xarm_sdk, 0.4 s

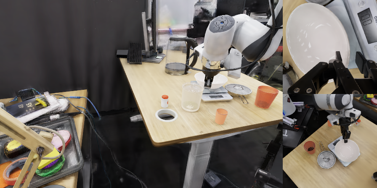R 518 -182 69, 23 -48 -85, -35 77 -53, 32. Camera 207 528 411, 65 -58 -48, -67 -74 -2
arm.set_servo_cartesian([518.0, -182.1, 69.2, -147.8, 0.3, -155.2])
arm.set_gripper_position(304)

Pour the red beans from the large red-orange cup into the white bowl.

arm.set_servo_cartesian([489.6, -177.6, 90.8, -147.7, -8.3, -152.8])
arm.set_gripper_position(428)
